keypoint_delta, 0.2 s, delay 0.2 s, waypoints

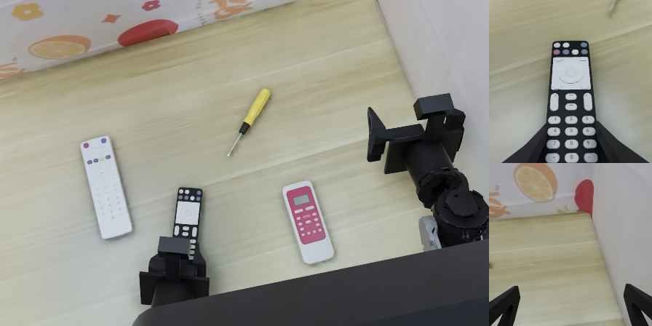R 234 847 343, -18 40 90, 98 2 18, 89. L -97 966 152, 7 59 80, 100 0 -9, 38. Camera 980, 0 96 29, 100 0 0

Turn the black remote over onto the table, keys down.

R462485509463480476449540488 L489455508483486508561494500
